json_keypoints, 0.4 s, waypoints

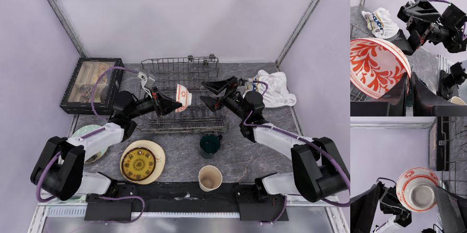R 351 -82 250, 74 68 0, 0 0 -100, 85. L 290 24 253, 35 -94 8, -83 -27 49, 5. Camera -109 15 853, 49 3 -87, 1 -100 -3
{"right": {"points": [262.1, -163.3, 249.4, 350.3, -82.1, 302.2, 350.7, -82.3, 197.0]}, "left": {"points": [248.6, 136.7, 243.4, 279.7, 21.1, 258.7, 300.3, 27.7, 246.6]}}

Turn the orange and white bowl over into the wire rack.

{"right": {"points": [261.7, -162.9, 250.0, 350.6, -82.1, 302.2, 350.4, -82.3, 197.0]}, "left": {"points": [256.3, 134.7, 257.2, 295.5, 23.6, 281.9, 312.2, 29.1, 272.3]}}
